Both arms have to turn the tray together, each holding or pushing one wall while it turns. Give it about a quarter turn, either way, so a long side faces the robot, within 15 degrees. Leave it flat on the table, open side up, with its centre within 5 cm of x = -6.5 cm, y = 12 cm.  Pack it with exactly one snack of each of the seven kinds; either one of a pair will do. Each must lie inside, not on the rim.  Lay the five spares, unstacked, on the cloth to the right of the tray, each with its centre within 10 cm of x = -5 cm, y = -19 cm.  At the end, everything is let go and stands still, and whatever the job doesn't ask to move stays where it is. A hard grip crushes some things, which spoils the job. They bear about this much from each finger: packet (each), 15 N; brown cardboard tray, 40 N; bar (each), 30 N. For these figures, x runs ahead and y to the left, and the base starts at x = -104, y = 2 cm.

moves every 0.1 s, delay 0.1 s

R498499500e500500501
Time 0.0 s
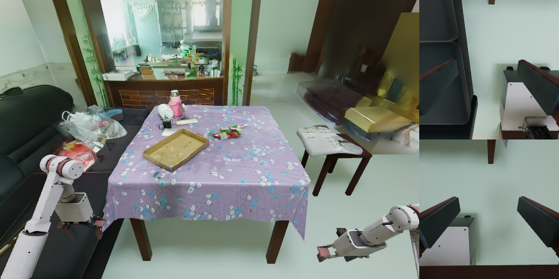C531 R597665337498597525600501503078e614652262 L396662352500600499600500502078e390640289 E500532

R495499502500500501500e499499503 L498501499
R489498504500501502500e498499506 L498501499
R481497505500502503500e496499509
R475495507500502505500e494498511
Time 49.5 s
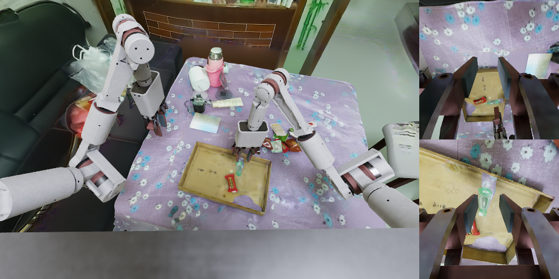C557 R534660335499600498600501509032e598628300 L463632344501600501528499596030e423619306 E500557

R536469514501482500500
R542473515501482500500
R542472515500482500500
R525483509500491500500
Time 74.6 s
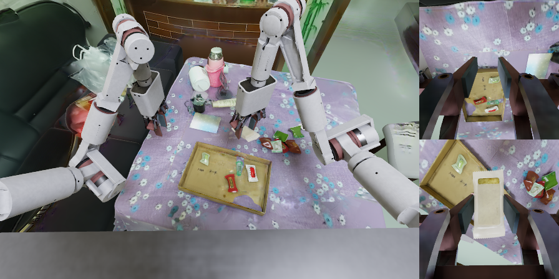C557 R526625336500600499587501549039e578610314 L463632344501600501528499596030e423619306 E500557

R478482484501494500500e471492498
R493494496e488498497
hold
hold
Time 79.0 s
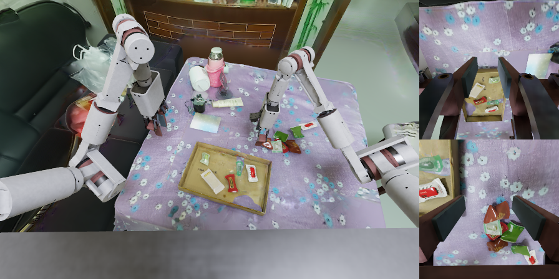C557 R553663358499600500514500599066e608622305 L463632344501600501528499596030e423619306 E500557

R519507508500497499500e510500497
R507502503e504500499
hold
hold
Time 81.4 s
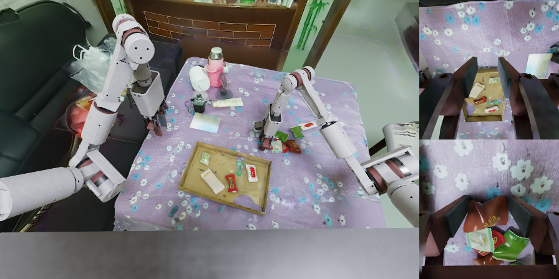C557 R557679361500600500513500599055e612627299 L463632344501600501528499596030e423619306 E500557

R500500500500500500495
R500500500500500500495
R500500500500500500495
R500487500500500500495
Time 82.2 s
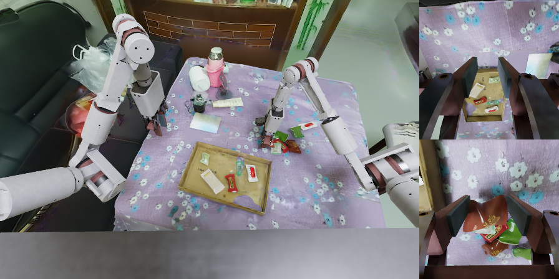C557 R555669357501600499522501598053e609625302 L463632344501600501528499596030e423619306 E500557

R460468478500517501500
R458470476500517500500
R458470476501517500500
R457469476501517501500e450499499
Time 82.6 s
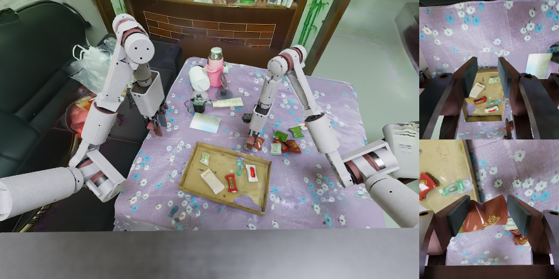C557 R537654346501600499550500586053e591624304 L463632344501600501528499596030e423619306 E500557

R458469475500518501500e448497497
R457470474500518501500
R457470475500517501500
R474482486500509501500
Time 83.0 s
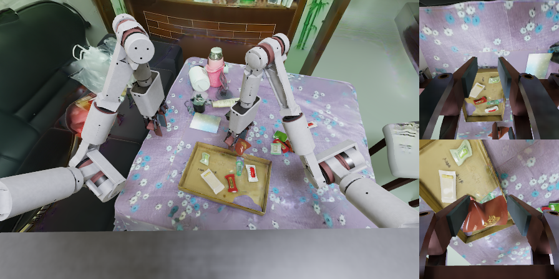C557 R523643337501600499570500571053e575623303 L463632344501600501528499596030e423619306 E500557

R491494496
hold
hold
R500503501500502500500e502501499
R498514504500507500500e506504497
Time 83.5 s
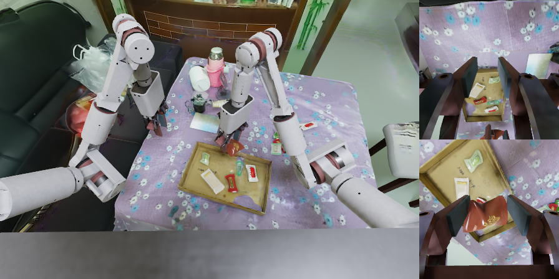C557 R518640335499600500574501568053e569622302 L463632344501600501528499596030e423619306 E500557

R497527506501513500500e511509494
R497539506500517499500e515512492
R497547505500520499500e517514490
R499551503500522500500e519515488
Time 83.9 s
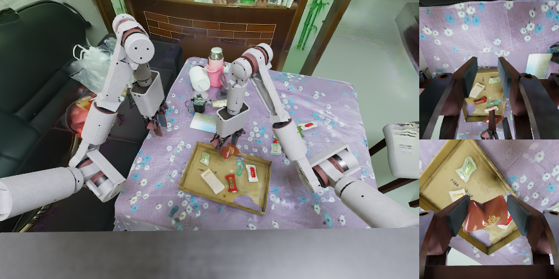C557 R516654338499600501589500546053e574626300 L463632344501600501528499596030e423619306 E500557

R500551501499522500500e519515488
R502547499498519499500e516512489
R503538497499515499500e513509491
R502523497500509500500e509506494
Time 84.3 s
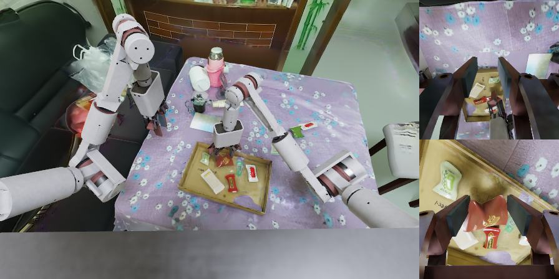C557 R515671339499600500598501522053e580630296 L463632344501600501528499596030e423619306 E500557

R501509499e504502497
hold
hold
hold
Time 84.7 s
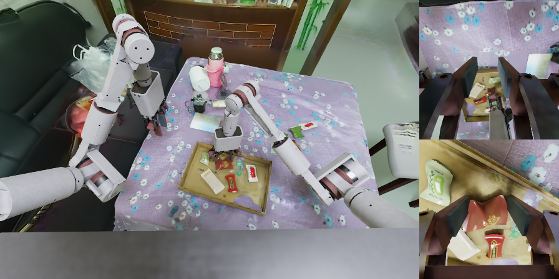C557 R516675338499600500599501516053e582632295 L463632344501600501528499596030e423619306 E500557

hold
R500499500500500500514
R500497500500500500509
R500486500499500500506
R500474500
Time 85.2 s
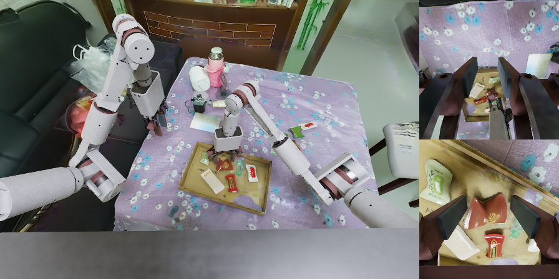C557 R516675338500600499599500516062e582631295 L463632344501600501528499596030e423619306 E500557

R506463503500508500500
R512456504500516500500
R525461508501518500500
R536469511501518500500
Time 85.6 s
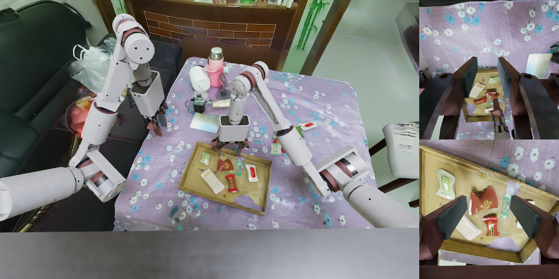C557 R521660338500600498600500501062e581628299 L463632344501600501528499596030e423619306 E500557

R541473511500519500500
R541472511500519501500
R523484507501510500500
R506495503
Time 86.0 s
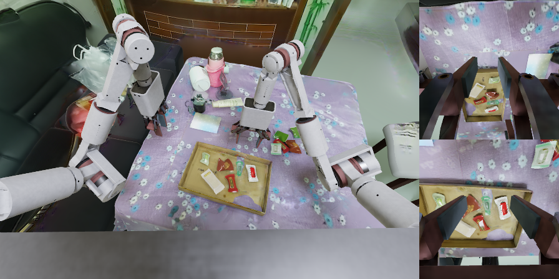C557 R536649343500600499597500475062e586626302 L463632344501600501528499596030e423619306 E500557

hold
hold
hold
R509505504500502501500e510502498
R531519511500508501500e533506494
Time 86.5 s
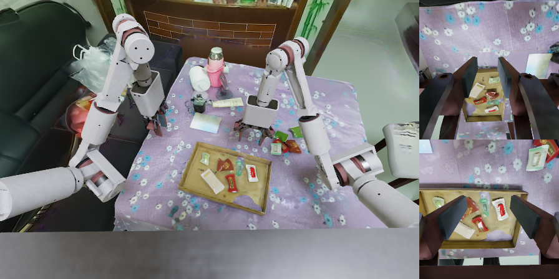C557 R537649344499600499597501475062e592626302 L463632344501600501528499596030e423619306 E500557

R558533517500515500500e558508489
R574538517500518499500e570507483
R572534512500516499500e565503481
R551522505499511499500e545500485
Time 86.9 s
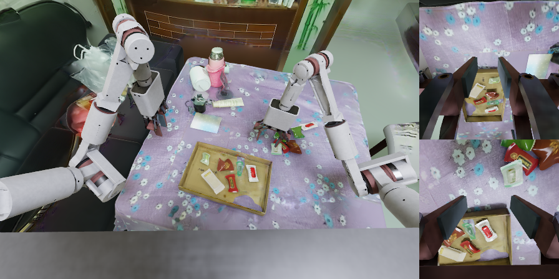C557 R563662351498600501588502453062e610628298 L463632344501600501528499596030e423619306 E500557

R523509501499505499500e518499494
R505502500
hold
hold
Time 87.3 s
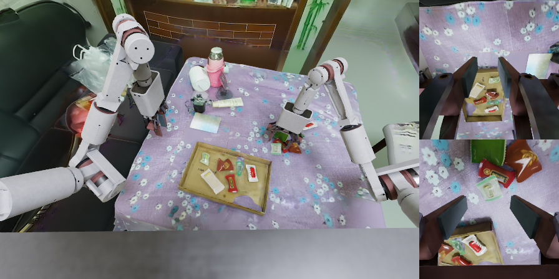C557 R569665352499600500586501449062e619629294 L463632344501600501528499596030e423619306 E500557

hold
R500513500500499500500e504502495
R502538499500496500500e512507485
R504545496500496500500e514508483
R504524495e508504490
R502505498
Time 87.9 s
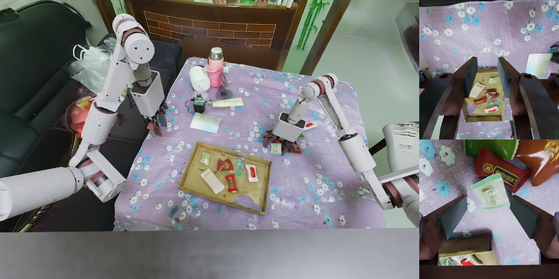C557 R569679350499600500588501453062e622631290 L463632344501600501528499596030e423619306 E500557

hold
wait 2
R500500500500500500495
R500500500500500500495
R500500500500500500495
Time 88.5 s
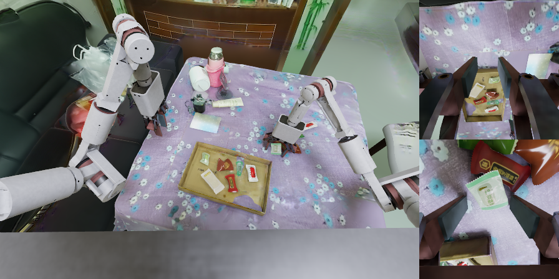C557 R569679350499600500588501453060e622631290 L463632344501600501528499596030e423619306 E500557

R500500500500500500495
R500500500500500500495
R500500500500500500495
R500499500500500500495
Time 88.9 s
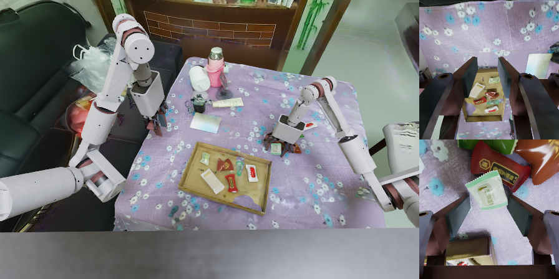C557 R569679350499600500588501453053e622631290 L463632344501600501528499596030e423619306 E500557

R500499500500500500495
R500500500500500500495
R500500500500500500495
R500499500500500500495
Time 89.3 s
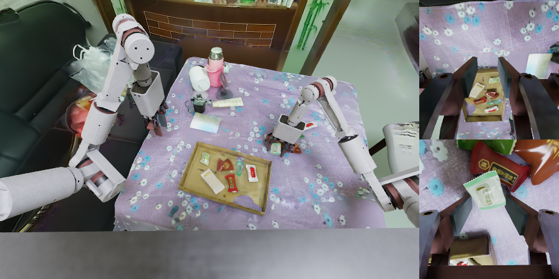C557 R569678350499600500588501453048e622631290 L463632344501600501528499596030e423619306 E500557

R500499500500500500495
R500500500500500500495
R500500500500500500495
R500500500500500500495
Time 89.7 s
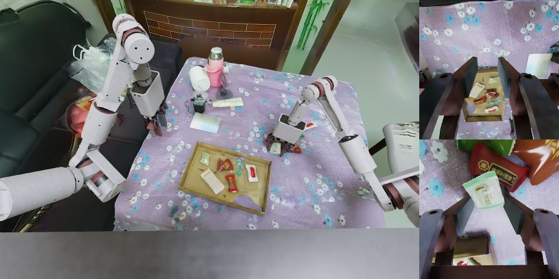C557 R569678350499600500588501453044e622631290 L463632344501600501528499596030e423619306 E500557

R500500500500500500495
R500500500500500500508
R500499500
R500498500
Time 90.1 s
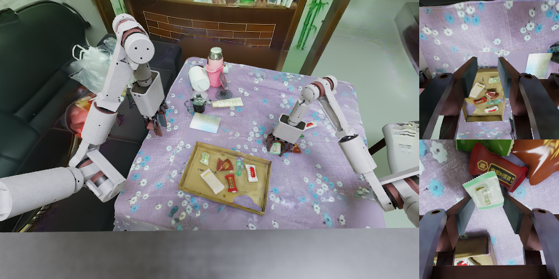C557 R569678350499600500588501453043e622631290 L463632344501600501528499596030e423619306 E500557

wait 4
R500487500500500499506
R500474500
R500469493500494500500
R502468484500488500500
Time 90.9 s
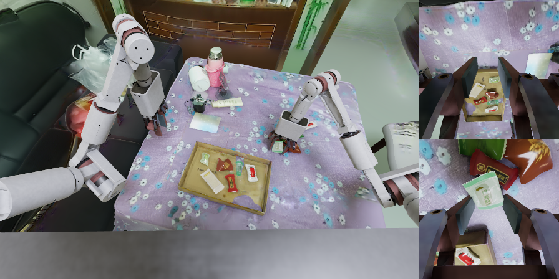C557 R570672349500600499589499454042e622629292 L463632344501600501528499596030e423619306 E500557

R504472476500486500500
R506477471501486500500
R507479469501486500500
R507479468500486500500
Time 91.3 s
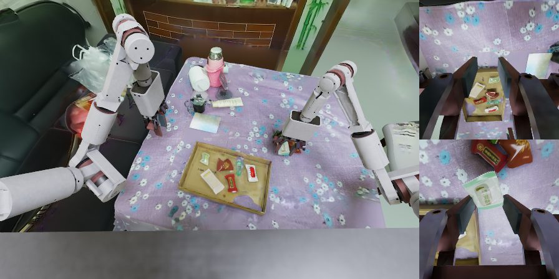C557 R571660339500600500596500474042e626627293 L463632344501600501528499596030e423619306 E500557

R504487482500492500500
R501496496
hold
hold
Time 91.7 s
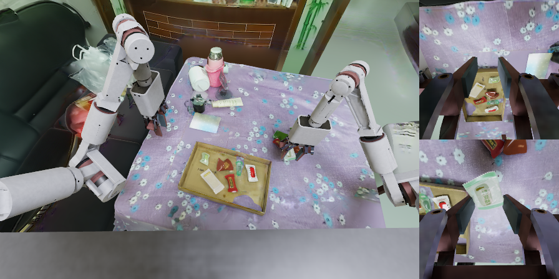C557 R572656332500600500599500484042e629628290 L463632344501600501528499596030e423619306 E500557

R502508493e504505490
R506526474500498500500e512516468
R510543452500495500500e520525443
R512548437499494500500e524525428
R511540437499494500500e523517431
